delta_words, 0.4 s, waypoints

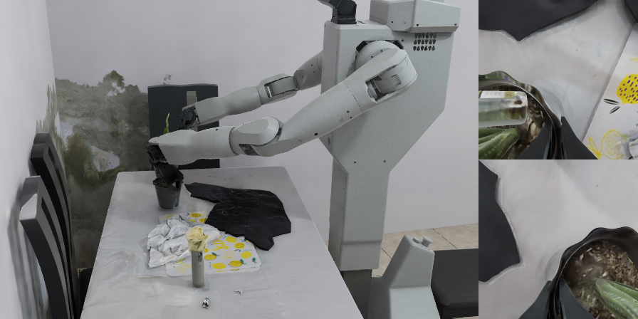R -264 822 2198, -20 84 -50, -97 -25 -2, 7. L -236 819 1929, 25 87 42, 56 22 -80, 8. Camera 914, 0 34 94, 100 0 0

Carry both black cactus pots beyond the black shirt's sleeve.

R right 0 tipaway 0 close 7 L up 1 away 2 tipaway 0 close 8
